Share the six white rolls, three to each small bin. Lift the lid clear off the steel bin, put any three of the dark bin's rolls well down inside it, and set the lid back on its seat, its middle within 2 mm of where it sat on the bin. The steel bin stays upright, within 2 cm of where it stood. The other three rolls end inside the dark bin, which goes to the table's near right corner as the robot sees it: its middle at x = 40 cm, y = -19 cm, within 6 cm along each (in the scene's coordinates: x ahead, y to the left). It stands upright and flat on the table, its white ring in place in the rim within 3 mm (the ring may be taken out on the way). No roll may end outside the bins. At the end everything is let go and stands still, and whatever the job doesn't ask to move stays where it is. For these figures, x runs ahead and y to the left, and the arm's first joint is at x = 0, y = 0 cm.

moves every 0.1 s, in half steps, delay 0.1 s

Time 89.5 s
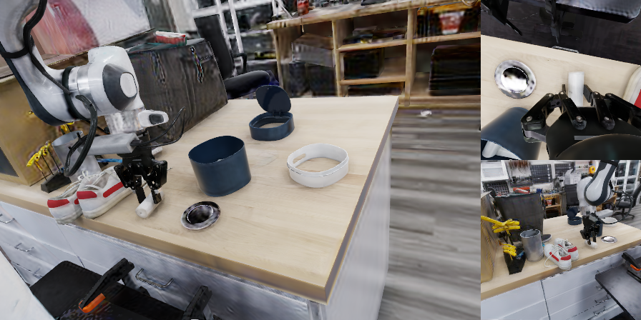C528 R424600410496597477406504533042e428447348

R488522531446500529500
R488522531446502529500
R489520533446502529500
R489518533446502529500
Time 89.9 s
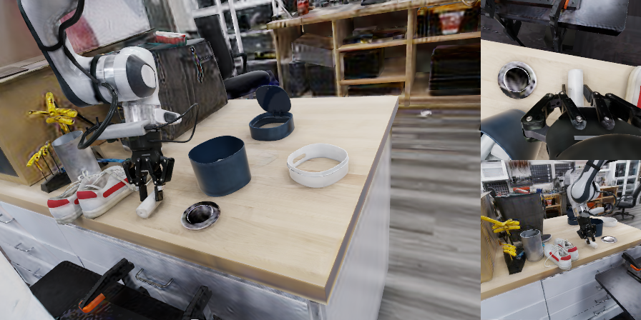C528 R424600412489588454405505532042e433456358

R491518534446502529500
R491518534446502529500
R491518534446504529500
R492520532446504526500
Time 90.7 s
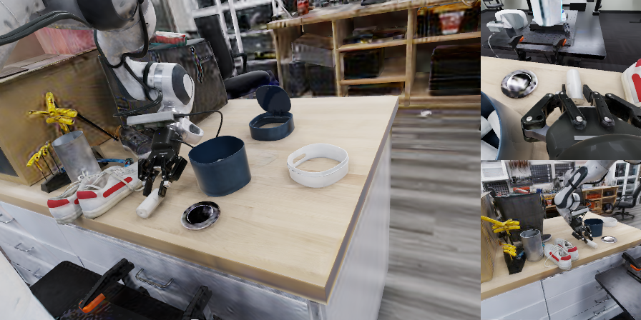C528 R425599415475551418405504531042e439488379

R494524526476504517500
R495520519487504513500
R498508516493504509500
R497502513495504509500
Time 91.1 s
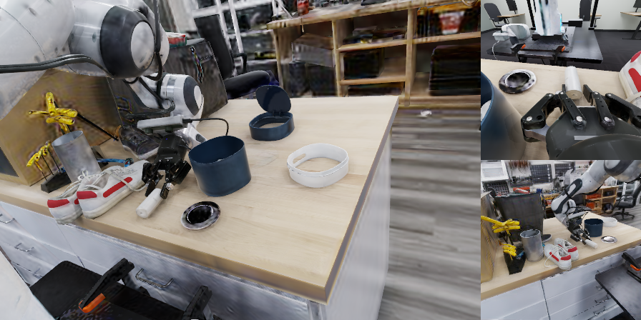C528 R424602417473540412405503531042e438504384

R495502509497502508500
R498506506498502506500
R499506507
R502504507
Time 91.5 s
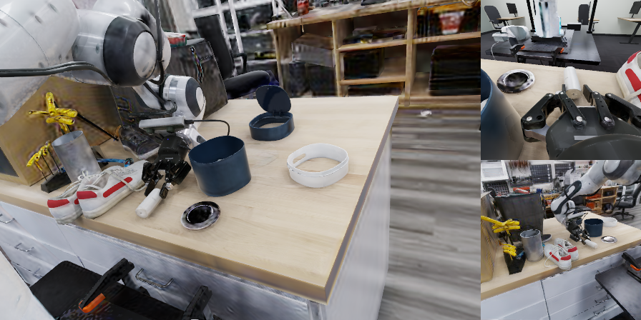C528 R424602418471537412405501532042e437507385

R502500507
R503496505
R502496501
hold
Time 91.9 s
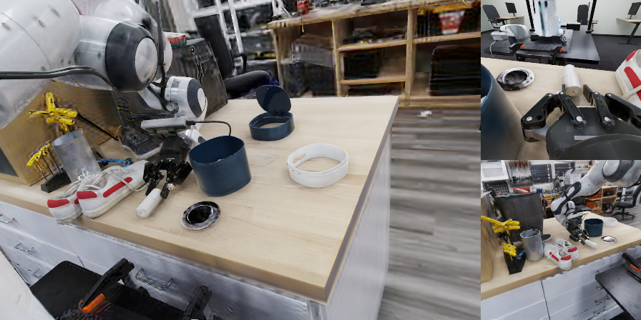C528 R424602419470537412405500532042e437509385

hold
hold
hold
hold
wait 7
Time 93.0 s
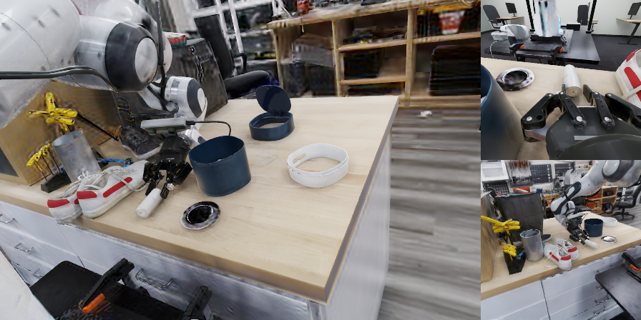C528 R424602418470537412405500532042e437509385

hold
hold
hold
hold
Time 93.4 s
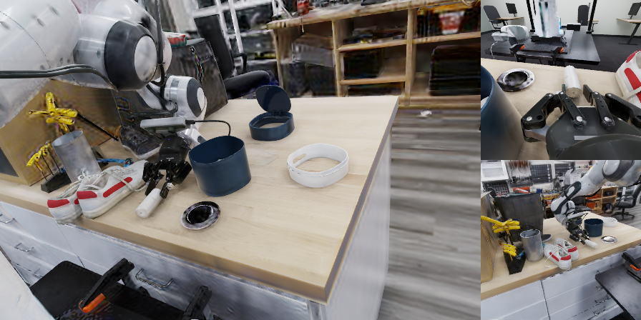C528 R424602418471537412405501532042e437509385

hold
R500504503
R500504503
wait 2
R500502500500500500460
R500502500500500500460
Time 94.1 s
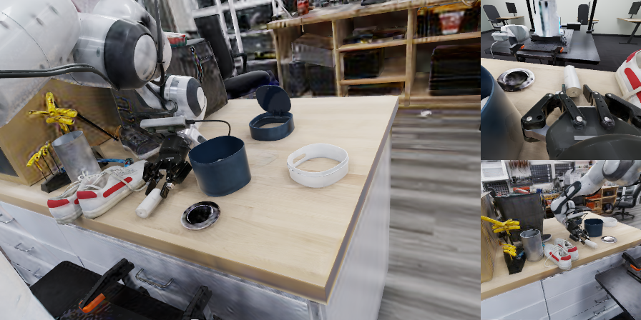C528 R424602418471537412405501532041e437508385

R500502500500500500460
R500502500500500500469
R500500500500500500472
R500500500500500500472
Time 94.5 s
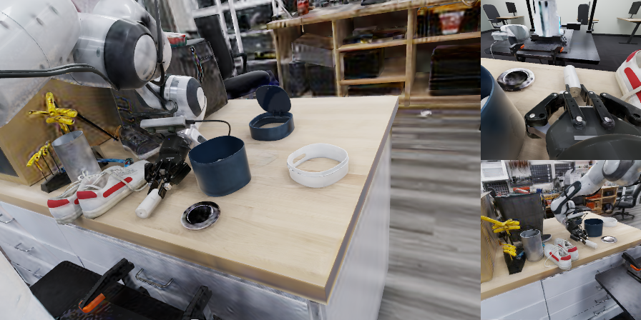C528 R424602418471538412405501532027e437507385

R500500500500500500473
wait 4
R498456503512496497490
R493414505526494493490
R492370507537490492490
R492334501544486489490
R489326491546484488490
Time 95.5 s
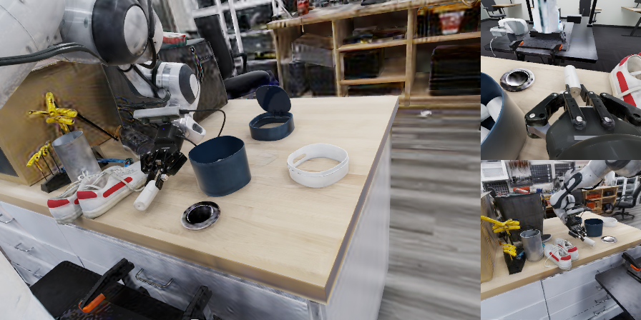C528 R423594422473548417405500531027e437495382

R488334483546482488490
R481362482543478491490
R473386486541476494490
R465412495538472497490
